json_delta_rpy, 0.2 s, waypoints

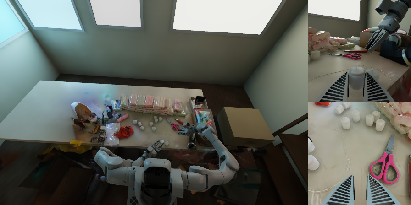R 516 -232 71, 23 55 -80, 92 -38 0, 28. L 394 -53 51, 74 -65 -18, -65 -76 3, 35. Camera -114 29 1327, 63 1 -78, 6 -100 3

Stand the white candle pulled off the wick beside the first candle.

{"right": {"position": {"x": 0.0, "y": 0.1, "z": 0.0}, "grip": 0.25}, "left": {"position": {"x": -0.9, "y": -1.7, "z": -6.0}, "rotation": {"roll": 0.1, "pitch": -2.0, "yaw": -1.4}, "grip": 0.24}}
